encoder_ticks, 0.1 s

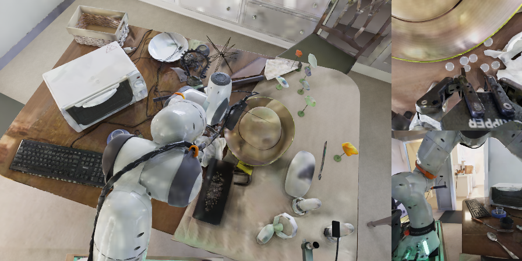R joints -20 41 -3 -96 4 137 -86, 627 -263 23, 0 0 -100, -87 50 0, 30. Camera 82 -193 1038, 46 1 -89, 3 -100 0
1823,2512,2010,957,2089,3612,1067,30

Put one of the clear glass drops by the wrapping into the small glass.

1822,2533,2010,974,2089,3621,1067,29
